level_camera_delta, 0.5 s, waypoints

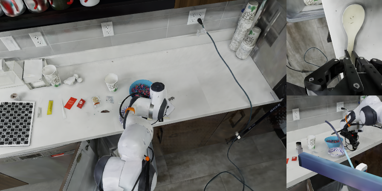R 112 1193 586, 12 99 0, 1 0 100, 11. Camera 1206, 0 85 53, 100 0 0

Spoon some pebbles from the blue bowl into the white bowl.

R501501502500500499519
